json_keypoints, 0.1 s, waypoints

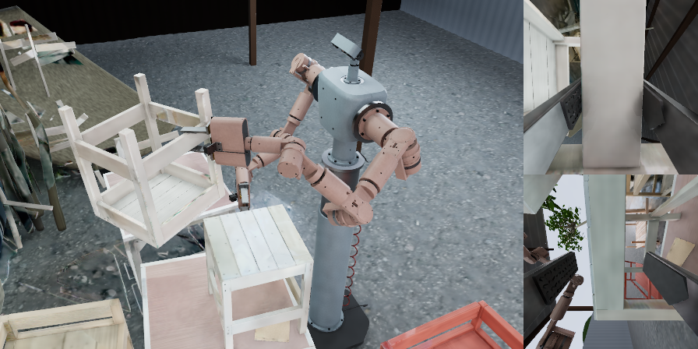R 494 142 348, 25 97 0, -1 0 -100, 82. L 714 298 794, 81 -58 -8, 7 -3 100, 52. Camera 906 1477 1471, -28 -78 -56, -94 34 0
{"right": {"points": [465.0, 25.5, 348.2, 494.8, 141.7, 399.1, 494.0, 141.9, 297.1]}, "left": {"points": [617.1, 367.3, 802.9, 716.9, 296.4, 829.7, 711.7, 298.7, 757.6]}}

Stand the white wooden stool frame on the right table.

{"right": {"points": [465.1, 40.4, 350.3, 494.2, 156.7, 401.6, 495.6, 156.6, 299.7]}, "left": {"points": [616.7, 366.9, 803.7, 715.5, 297.2, 810.4, 713.4, 298.6, 778.4]}}
